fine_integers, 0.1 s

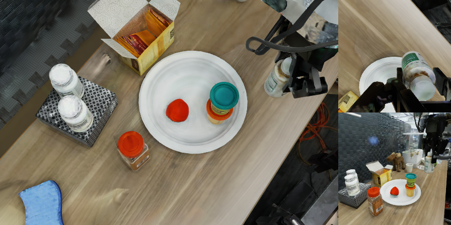R 416 44 185, 1 -1 -100, -82 57 -2, 43. Camera 361 354 736, 23 -23 -95, -69 -72 0
41649,4379,18476,-14505,27817,-277,4341

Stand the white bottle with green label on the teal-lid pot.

44861,8502,20885,-14546,27914,86,361
